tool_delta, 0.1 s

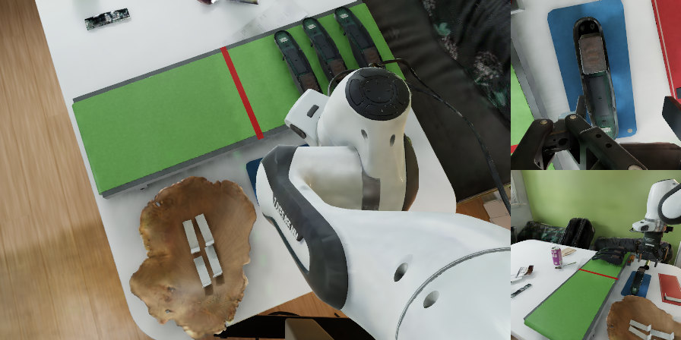R 138 724 188, 1 100 2, 13 2 -99, 76. Camera 854, 1 97 24, 100 -1 0

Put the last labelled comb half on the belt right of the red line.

R530467524497498477504
